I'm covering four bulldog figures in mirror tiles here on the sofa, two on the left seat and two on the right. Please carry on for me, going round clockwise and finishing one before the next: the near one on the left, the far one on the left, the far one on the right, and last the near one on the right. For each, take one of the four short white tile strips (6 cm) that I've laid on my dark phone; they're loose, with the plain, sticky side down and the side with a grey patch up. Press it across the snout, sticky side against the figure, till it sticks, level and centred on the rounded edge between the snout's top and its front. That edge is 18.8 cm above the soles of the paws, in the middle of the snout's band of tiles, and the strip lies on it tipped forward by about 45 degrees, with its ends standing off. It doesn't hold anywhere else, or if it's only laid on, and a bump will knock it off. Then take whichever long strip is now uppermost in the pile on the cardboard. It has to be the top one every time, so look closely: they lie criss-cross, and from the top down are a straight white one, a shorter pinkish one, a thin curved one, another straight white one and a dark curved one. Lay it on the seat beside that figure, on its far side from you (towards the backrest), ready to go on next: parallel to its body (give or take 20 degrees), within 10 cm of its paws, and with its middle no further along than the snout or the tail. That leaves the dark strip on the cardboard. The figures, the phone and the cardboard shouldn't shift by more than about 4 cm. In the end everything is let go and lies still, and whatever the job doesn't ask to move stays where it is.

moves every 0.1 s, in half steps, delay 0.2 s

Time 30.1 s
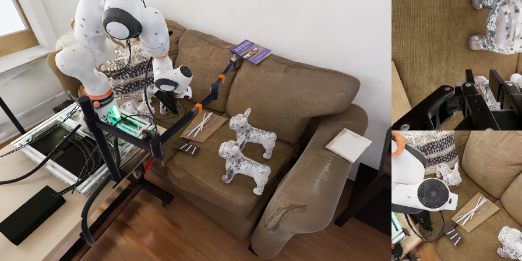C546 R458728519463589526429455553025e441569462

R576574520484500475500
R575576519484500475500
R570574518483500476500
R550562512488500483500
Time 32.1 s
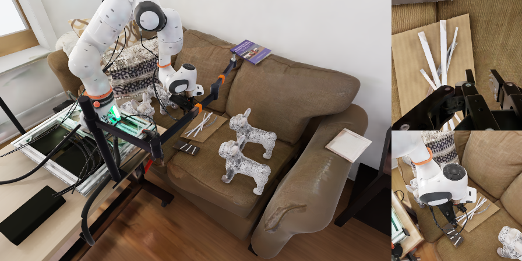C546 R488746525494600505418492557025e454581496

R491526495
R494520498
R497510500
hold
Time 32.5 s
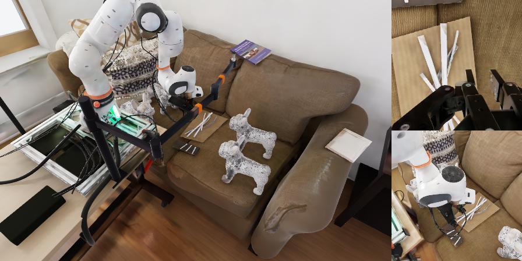C546 R487749524495600505418493557025e455583496

R503496500
R503494500
R501494498
R498494499
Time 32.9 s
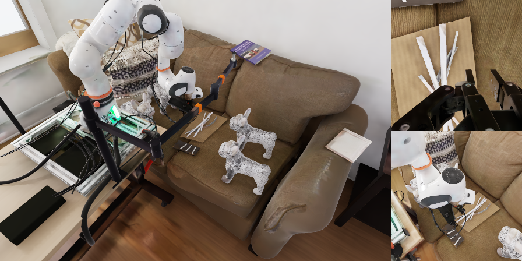C546 R487751525495600505419493558025e455584497

R497494497
R497494497
R497494497
R497494497
R497494497
R497496497
R497496497
R494496498
R494498498
R494498498
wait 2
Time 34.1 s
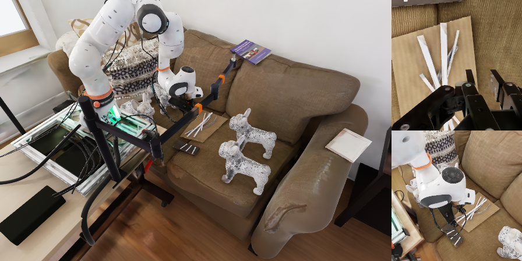C546 R487750525495600505418493557025e455584497

hold
hold
R505524481
R509548463497500497500
R507554462
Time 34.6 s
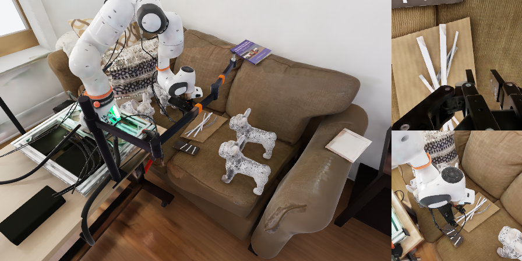C546 R487750524495600505418493558025e455584497

R511572460
R515578468498498496500
R523580472499496494500
R521566483499496494500
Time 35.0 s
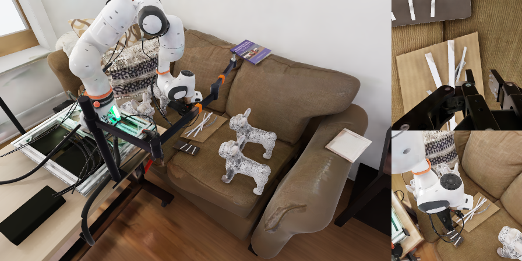C546 R486754517494600502420494559025e457586496

R522562489501494493500
R520556491502494494500
R520552491501494496500
R518550491501496496500
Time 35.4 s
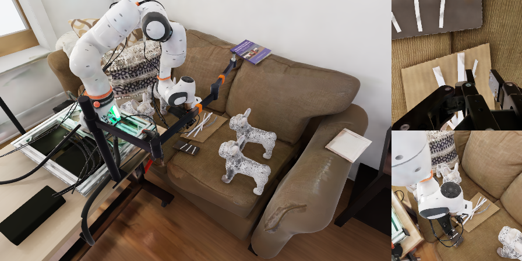C546 R487761513495600501420496559025e459592497

R518546494502496494500
R517544495502496494500
R515542494502494494500
R515542494501494496500
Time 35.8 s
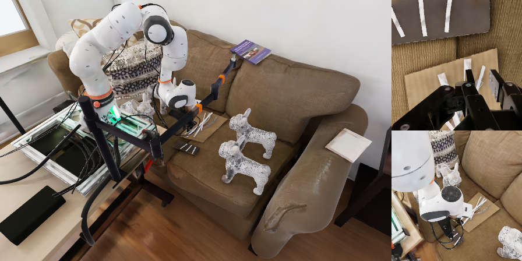C546 R488764511495600500420496559025e461596497

R514540496501494496500
R516534500501496496500
R513530503502496494500
R513526506502496494500
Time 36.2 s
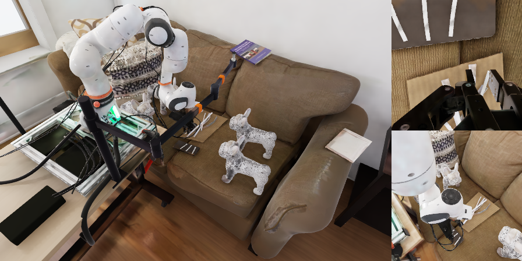C546 R488767509496600499419497559025e462598497

R511526506501496496500
R511524506501496496500
R511524506
R509522505
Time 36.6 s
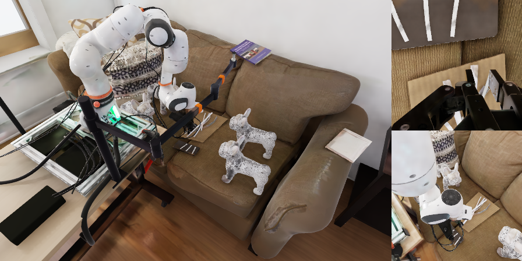C546 R489767509496600499419497559025e462599497

R506518502
R504510501
R503504500
hold
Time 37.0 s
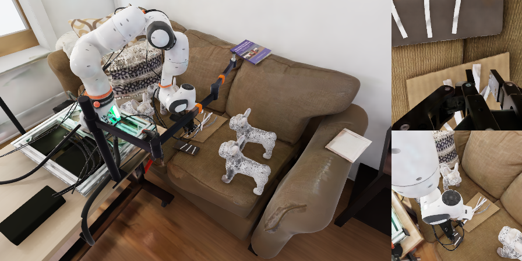C546 R490770509498600500418498558025e462601498

R500494500
R498494499
R497494500
R497494500
R497494500
R497494500
R497494500
R497494500
R497494500
R497494500
R496496499
R496496499
R496498499
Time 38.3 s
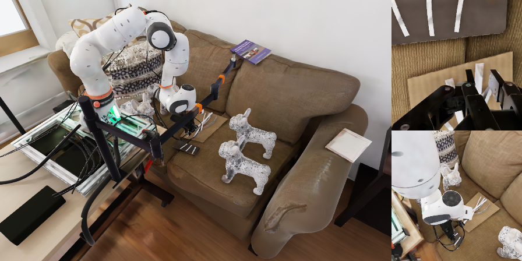C546 R490771509498600500418499558025e463602499

hold
hold
hold
hold
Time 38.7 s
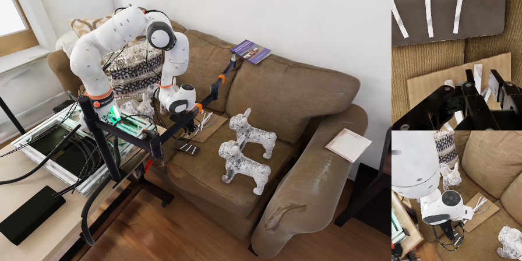C546 R490770509498600500418498558025e463602499

R498510499
R495518496
R497518495
R497524495
R498530496
R498536496
R501534496
R507536498
